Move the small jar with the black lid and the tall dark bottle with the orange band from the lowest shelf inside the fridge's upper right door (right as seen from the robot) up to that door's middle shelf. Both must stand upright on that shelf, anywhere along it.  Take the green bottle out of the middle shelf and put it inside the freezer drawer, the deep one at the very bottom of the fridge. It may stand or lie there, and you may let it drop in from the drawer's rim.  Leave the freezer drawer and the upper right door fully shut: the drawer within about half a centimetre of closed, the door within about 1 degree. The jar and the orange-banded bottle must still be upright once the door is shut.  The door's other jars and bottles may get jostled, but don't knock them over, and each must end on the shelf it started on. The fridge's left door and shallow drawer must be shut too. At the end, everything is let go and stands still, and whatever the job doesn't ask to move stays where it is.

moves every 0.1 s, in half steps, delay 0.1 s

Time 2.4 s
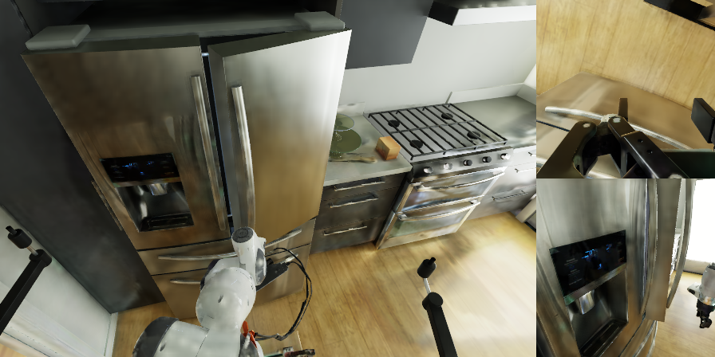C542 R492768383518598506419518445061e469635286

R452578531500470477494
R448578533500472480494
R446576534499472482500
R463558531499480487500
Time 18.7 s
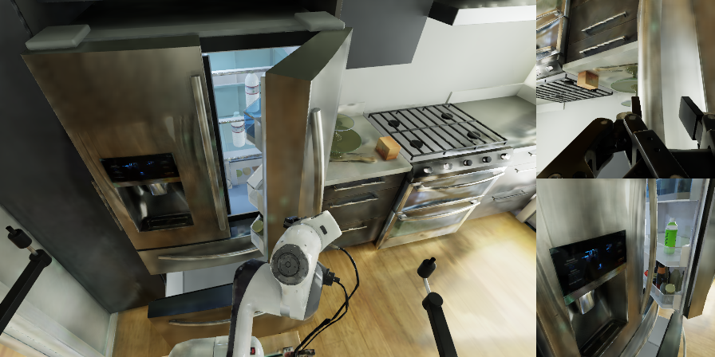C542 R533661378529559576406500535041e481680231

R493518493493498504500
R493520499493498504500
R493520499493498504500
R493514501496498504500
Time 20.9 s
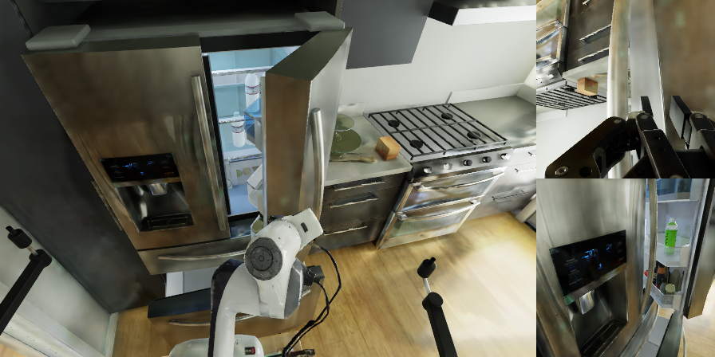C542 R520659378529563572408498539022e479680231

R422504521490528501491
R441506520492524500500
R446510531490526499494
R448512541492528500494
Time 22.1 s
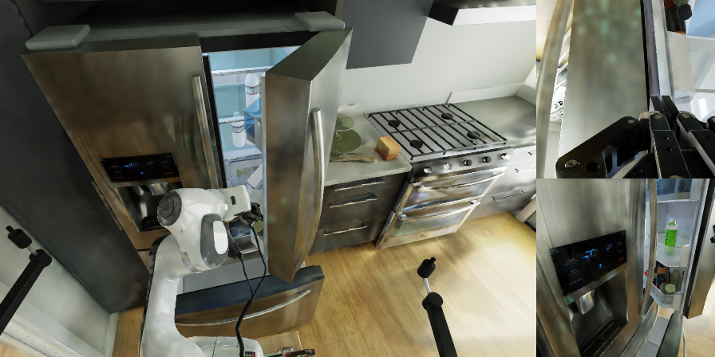C542 R490659393548566558423498564004e461659244

R463504591497528500500
R473506578496524499500
R497506585494524500500
R521506592496524501500
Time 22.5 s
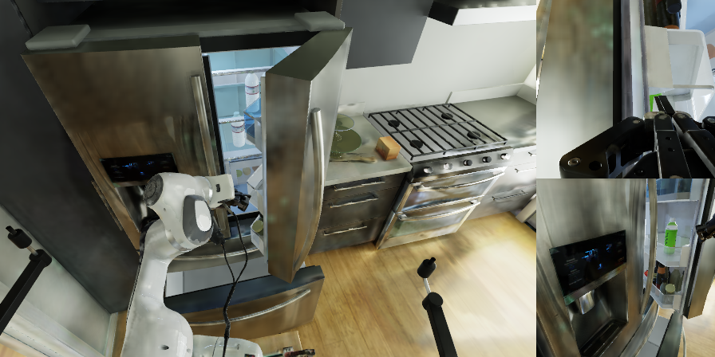C542 R484659403554565554430498572000e456651253

R536504600496524501500
R533504583496518499500
R550504575497516497500
R565502565499514496500
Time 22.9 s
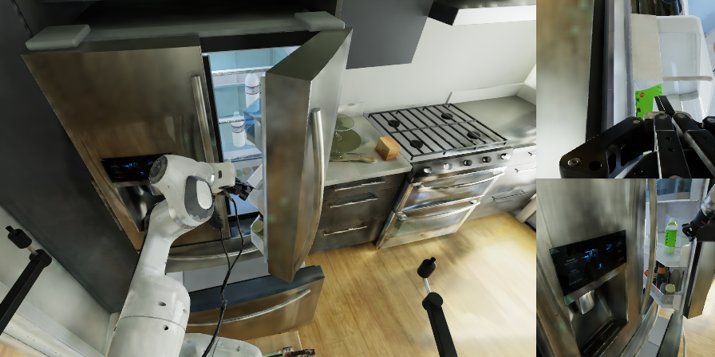C542 R487660413556567548436498577000e453644264

R567498544500512494500
R561498527500508494500
R551498514503504494500
R542498506503500494500
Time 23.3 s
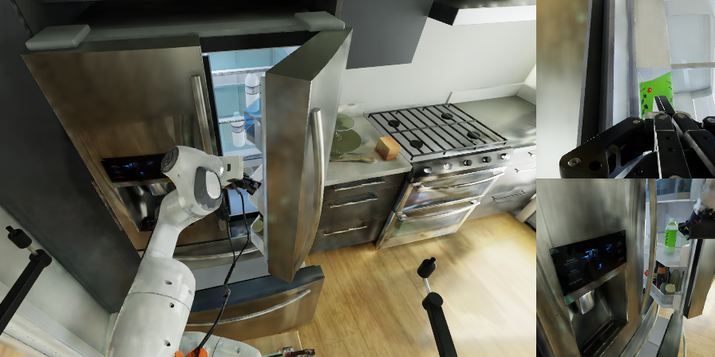C542 R494660416558568545440499580000e452642269

R541500501501498493500
R542502494501498493500
R554504483501496490500
R565506472501494490500
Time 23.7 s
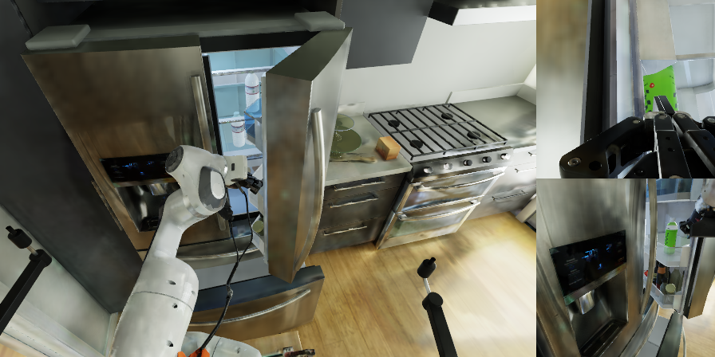C542 R496659416558567546440497580000e453642268

R582508457501492487500
R595510447503490486500
R606510442503490486500
R612512439504488484500
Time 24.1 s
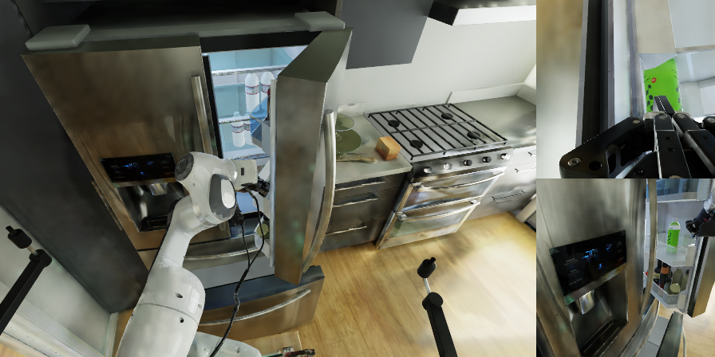C542 R505658412557565551436496577000e454644264

R614512439504488484500
R589514450501490487500
R585514454501490487500
R585514460503488486500
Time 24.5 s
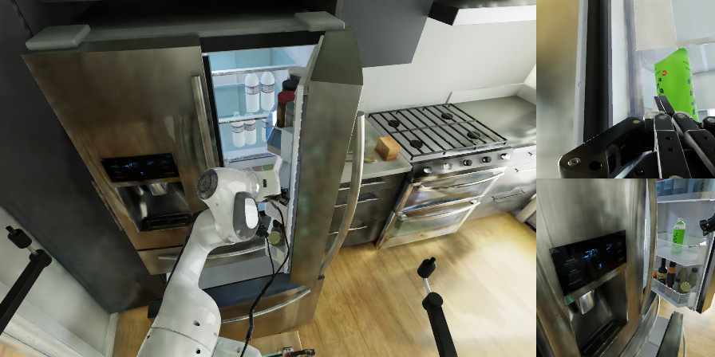C542 R519658405557561555433496574000e456648257

R590512463503486486500
R575514470501490487500
R582514469501490487500
R588514471501490487500
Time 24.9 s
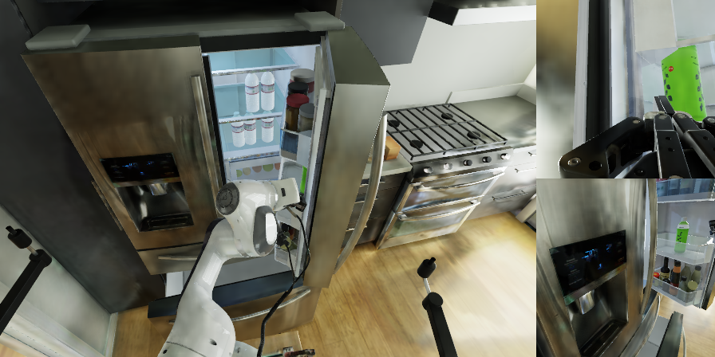C542 R529658401556558559429497571000e458650254

R596512471504488487500
R581512476503490489500
R585512477503490489500
R589512479501488487500
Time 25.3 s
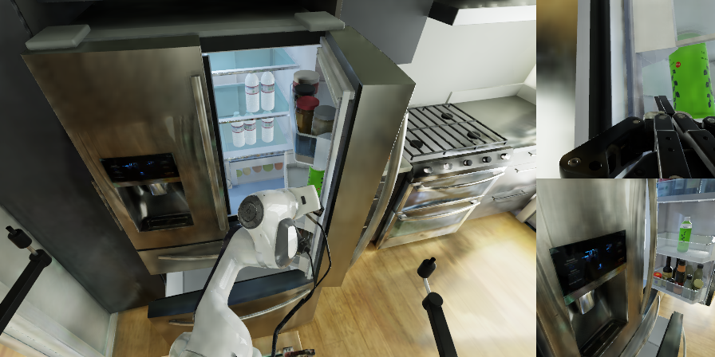C542 R541658398555555563426496567000e461651252

R573510486501490487500
R572510490503490489500e518494507
R571508494503492489500
R555504498500494489500
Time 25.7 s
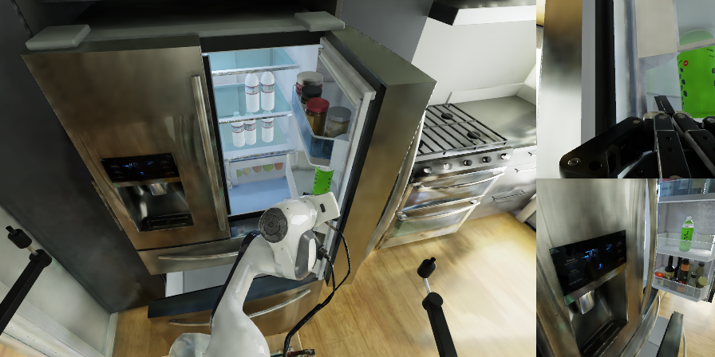C542 R551659395553552567423496563000e464652251

R542502503499496490500
R499488507499502490517
R462476513501508490517
R445472513501512490513
